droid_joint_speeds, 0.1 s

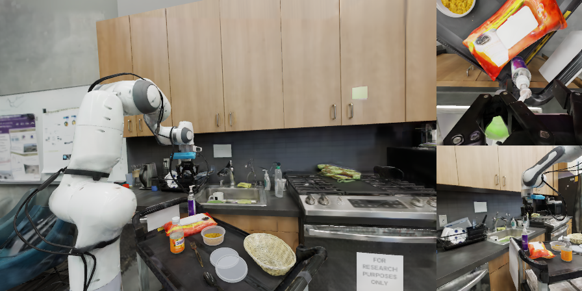R joints 11 10 11 -110 -1 120 -3, 559 219 254, 0 1 -100, -42 91 1, 60. Camera -176 -538 495, 81 58 -4, 58 -81 -5

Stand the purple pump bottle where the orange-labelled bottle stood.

[0.03, 0.16, -0.01, 0.22, -0.02, -0.08, 0.05, 0.32]
